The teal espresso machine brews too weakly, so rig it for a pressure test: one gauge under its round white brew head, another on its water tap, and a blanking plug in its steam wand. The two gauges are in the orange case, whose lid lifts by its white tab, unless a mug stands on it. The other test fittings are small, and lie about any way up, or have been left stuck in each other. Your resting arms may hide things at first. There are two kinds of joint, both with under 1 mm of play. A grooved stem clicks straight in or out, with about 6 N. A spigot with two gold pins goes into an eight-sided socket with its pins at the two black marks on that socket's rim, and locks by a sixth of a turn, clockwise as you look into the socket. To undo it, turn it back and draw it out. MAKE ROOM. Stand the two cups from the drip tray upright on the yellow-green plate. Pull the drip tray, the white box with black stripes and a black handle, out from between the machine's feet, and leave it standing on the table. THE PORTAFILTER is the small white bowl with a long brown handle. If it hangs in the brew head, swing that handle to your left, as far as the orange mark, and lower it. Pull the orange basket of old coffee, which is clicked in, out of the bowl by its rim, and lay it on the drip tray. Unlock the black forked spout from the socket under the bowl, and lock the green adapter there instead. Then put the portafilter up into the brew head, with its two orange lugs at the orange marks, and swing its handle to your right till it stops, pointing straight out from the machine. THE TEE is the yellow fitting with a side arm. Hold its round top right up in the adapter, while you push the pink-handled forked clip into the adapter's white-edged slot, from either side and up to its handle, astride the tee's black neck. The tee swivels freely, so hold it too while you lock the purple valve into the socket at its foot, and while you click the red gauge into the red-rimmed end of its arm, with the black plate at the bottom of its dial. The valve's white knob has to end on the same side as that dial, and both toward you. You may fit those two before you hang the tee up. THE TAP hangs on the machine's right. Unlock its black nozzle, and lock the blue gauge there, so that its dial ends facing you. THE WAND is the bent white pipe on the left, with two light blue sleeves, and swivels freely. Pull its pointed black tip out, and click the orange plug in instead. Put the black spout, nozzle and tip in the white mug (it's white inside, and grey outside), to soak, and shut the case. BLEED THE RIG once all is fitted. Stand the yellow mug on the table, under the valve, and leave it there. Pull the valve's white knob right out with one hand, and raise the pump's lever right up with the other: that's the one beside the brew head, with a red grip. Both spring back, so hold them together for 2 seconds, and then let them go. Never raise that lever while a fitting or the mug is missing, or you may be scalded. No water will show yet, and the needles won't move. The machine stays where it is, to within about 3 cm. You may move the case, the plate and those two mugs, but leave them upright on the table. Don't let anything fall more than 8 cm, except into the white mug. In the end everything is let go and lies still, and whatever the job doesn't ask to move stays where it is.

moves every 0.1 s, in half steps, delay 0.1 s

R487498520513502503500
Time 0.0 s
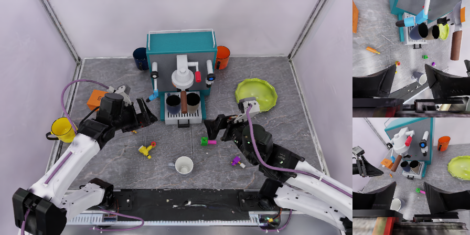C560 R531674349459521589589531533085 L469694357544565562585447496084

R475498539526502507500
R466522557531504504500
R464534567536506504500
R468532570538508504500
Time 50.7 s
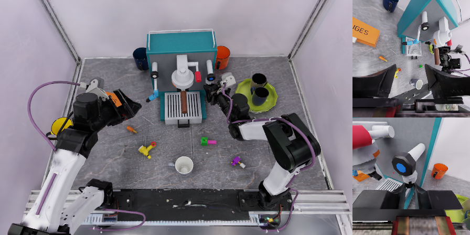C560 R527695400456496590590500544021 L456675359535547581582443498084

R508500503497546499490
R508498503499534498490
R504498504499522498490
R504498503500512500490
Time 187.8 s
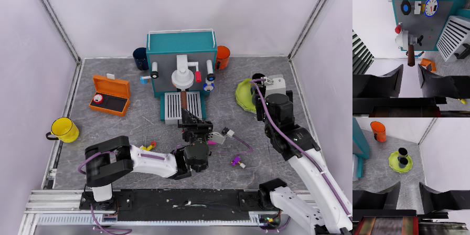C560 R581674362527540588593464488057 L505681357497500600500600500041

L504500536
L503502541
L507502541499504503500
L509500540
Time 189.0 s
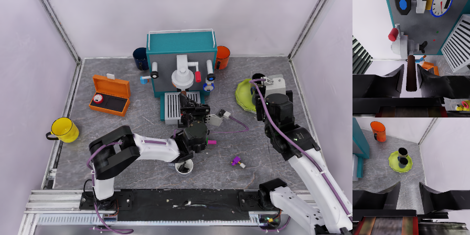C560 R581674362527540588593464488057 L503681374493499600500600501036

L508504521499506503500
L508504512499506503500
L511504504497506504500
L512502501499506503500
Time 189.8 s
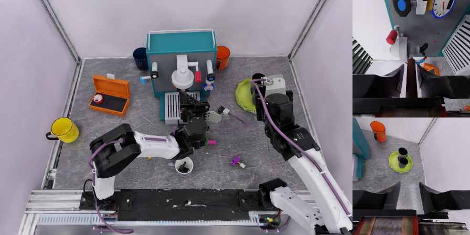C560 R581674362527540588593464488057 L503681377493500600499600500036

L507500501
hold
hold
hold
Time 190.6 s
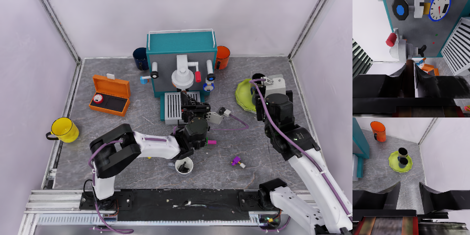C560 R581674362527540588593464488057 L504681377495501600498600499022

L498498501502500499479
L498496501502500499479
L498496501
hold
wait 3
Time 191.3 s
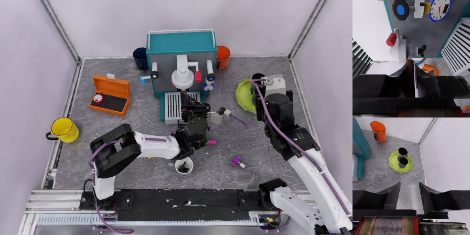C560 R581674362527540588593464488057 L504681377495500600499600500022

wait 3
L498496501500516500490
L496496502502532499490
L487496502500542500490
L479494502501548502490
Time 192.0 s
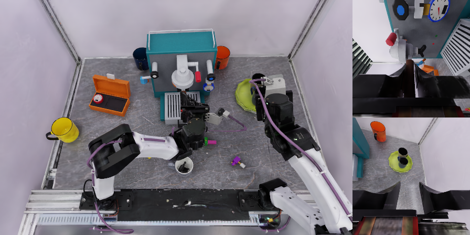C560 R581674362527540588593464488057 L503682377501500600499600500022

L479494504501548502490
L481494503500548500490
L482494504500546500490
L484496504500544500490
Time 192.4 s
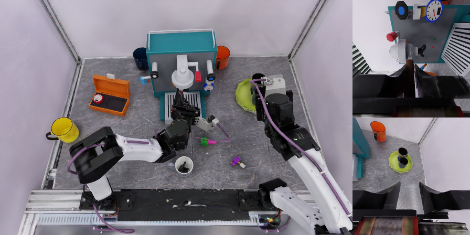C560 R581674362527540588593464488057 L500682377520500598498600500022

L486496503500544500490
L486496503499544498490
L487496504499546498490
L488496504499546498490
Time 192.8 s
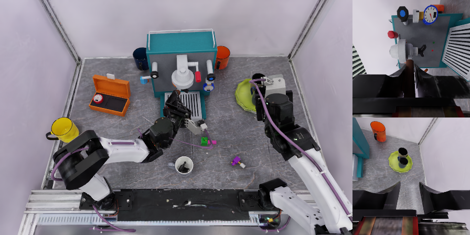C560 R581674362527540588593464488057 L497682378540500592497600501022

L488496504499544498490
L490496503500544500490
L490496503500544500490
L489496501500544500490
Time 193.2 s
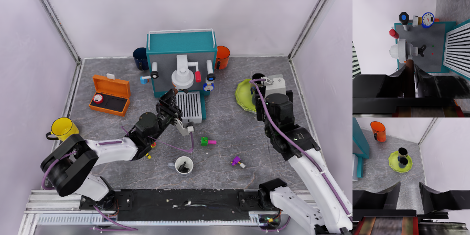C560 R581674362527540588593464488057 L495681379558500581497600502022

L488496504500542500490
L487496504500538500490
L487496504500534500490
L489496505500528500490
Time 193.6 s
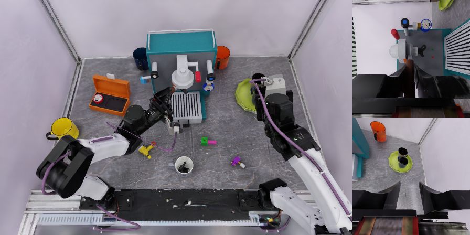C560 R581674362527540588593464488057 L492681382576501565498600502022

L489496505500522500490
L487496506502520499490
L487496509502518499490
L484494513502516499490
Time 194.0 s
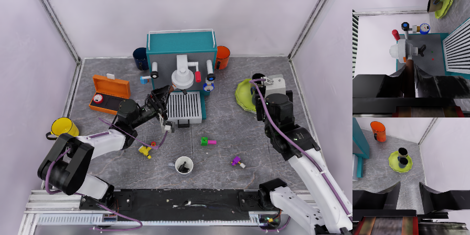C560 R581674362527540588593464488057 L491682383583501556498600502022

L485494510502512499490
L487494509
L487494506
L489494505
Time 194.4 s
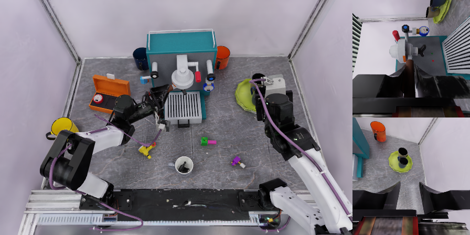C560 R581674362527540588593464488057 L490682384588501548498600502022

L489494505
L489494505
L489494505
L489494505
L489494505
L491494504502492499490
L494496505500490500490
L499496503500490500490
L502496499500490500490
L504502498500492500490
L502506499498492501490
L500512500498492501490
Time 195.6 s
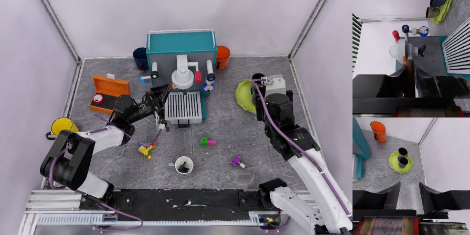C560 R581674362527540588593464488057 L490682384588501548498600502022

L499516498498492501490
L499524498498492501490
L499530498500494500490
L499530498498494501490
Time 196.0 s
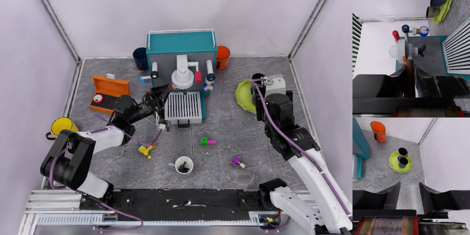C560 R581674362527540588593464488057 L490682384588500548498600503022

L499532498498494501490
L499532498496494502490
L498530496498494501490
L498532496498494501490
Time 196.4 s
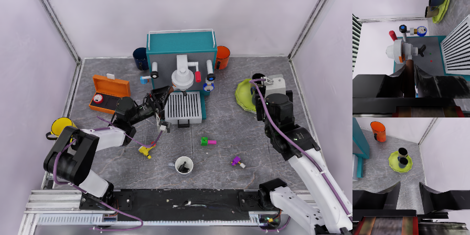C560 R581674362527540588593464488057 L491685384588500548498600503022

L498528496497494499490
L498522496497494499490
L498514496498494501490
L497506495500494500490
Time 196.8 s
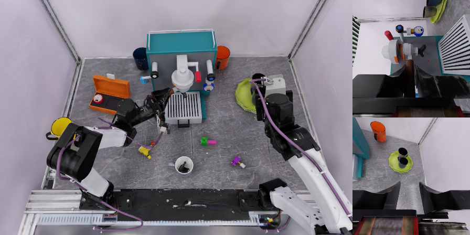C560 R581674362527540588593464488057 L491688384588501548498600502022

L498508496500494500490
L498506496500494500490
hold
hold
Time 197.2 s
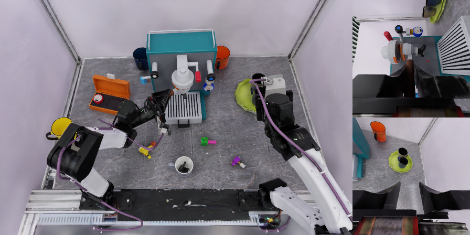C560 R581674362527540588593464488057 L491689384587501549498600502022

L496498502
hold
hold
hold
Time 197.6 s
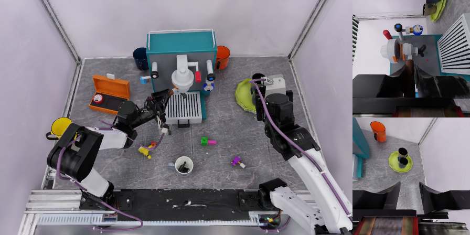C560 R581674362527540588593464488057 L490689384586501551498600502022

hold
hold
R479512504503504510516 L484500486497502499490
R459524507506506517516 L469504473497504499490
R423548512505506524511 L454512467492502502490
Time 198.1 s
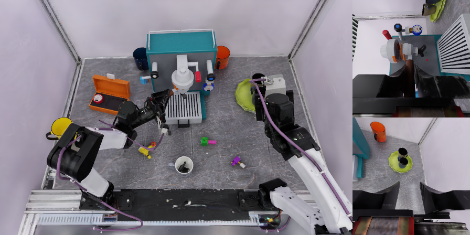C560 R580674362527540588593465488067 L490690383586502551497600501022

R397568513504502527500 L451514469488500504490
R386588513500502527500 L453516468482498504490
R385590511500502527500 L459530462472498507490
R387586512500504527500 L462530461470498508490
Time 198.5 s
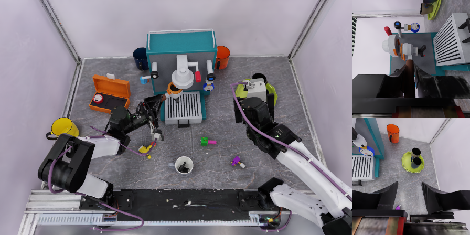C560 R565682365519542589596474492072 L483690379585503552497600500022

R385582511503502528500 L464526464468498507490
R385584511502502526500 L466520468470498506490
R386586508501502524500 L469520469470498506490
R386584508500502522500 L470520468468498507490
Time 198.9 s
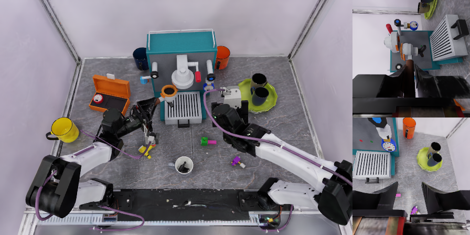C560 R543696367510546588599485497072 L477688373583509555494600492022

R386582508500502522500 L472520467468500507490
R388576509502500521500 L470516468467500505490
R389566511504500521500 L470510468467500505490
R399550513505500520500 L471498465467500505490
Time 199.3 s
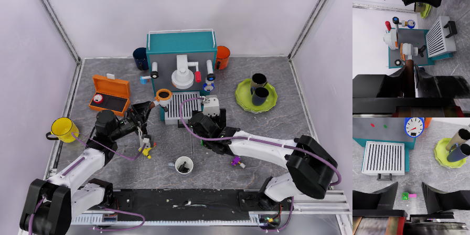C560 R528710367505550587599489501072 L473688369582515556493599485022

R410540512504500516500 L472482462467500505490
R428530509504502513500 L467466456465498506490
R440526505504502512500 L462460452461498506490
R450526503502502508500 L462448454457494508490
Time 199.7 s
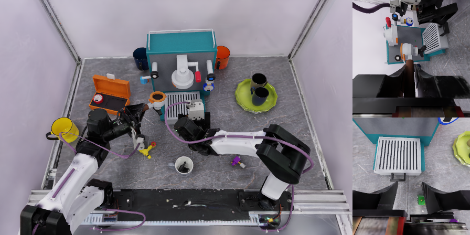C560 R512720368498550586600497504072 L466683364579523557491596473022

R456526502501502506500 L463440458457490508490
R464524500 L486442471463494507490
R470522499 L502448486473496504490
R482514496 L506478495478498504490
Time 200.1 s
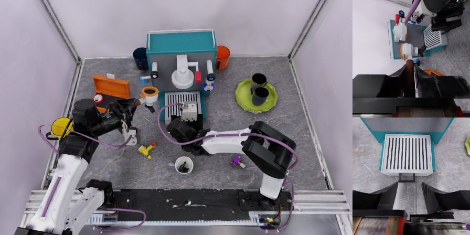C560 R505725369496551586600500505072 L462669360575530558490593464022

R492508497 L505502497479498504490
L501514497480498501490
R504500498 L498508496487498500490
R504500496 L500498496490500498490
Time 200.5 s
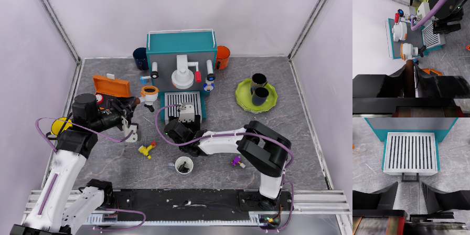C560 R502726369495551586600501505072 L462669360574536557488590459022

R504502496 L503494496492500497490
R504502496 L503492496495500498490
R505502497 L504494498
R505504497
